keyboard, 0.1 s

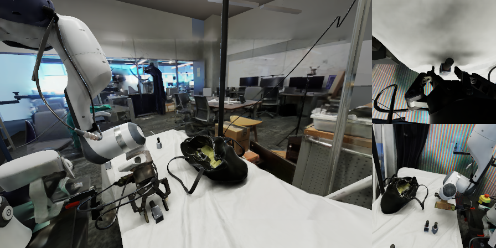R -113 421 328, 40 70 -59, 83 0 56, 65. Camera 435, -1 30 95, 100 4 0

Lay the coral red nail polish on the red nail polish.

> a2 r12 w4 x1
